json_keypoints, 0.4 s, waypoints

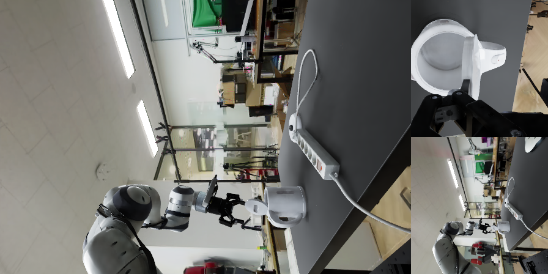R 476 340 245, -25 -1 -97, -97 -3 25, 84. Camera -25 -579 300, 73 68 11, 7 9 -99
{"arm": {"points": [506.1, 340.5, 360.6, 526.0, 341.4, 231.2, 425.1, 337.8, 257.8]}}

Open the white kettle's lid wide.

{"arm": {"points": [500.8, 337.8, 359.9, 521.1, 338.6, 230.5, 419.7, 334.4, 257.1]}}
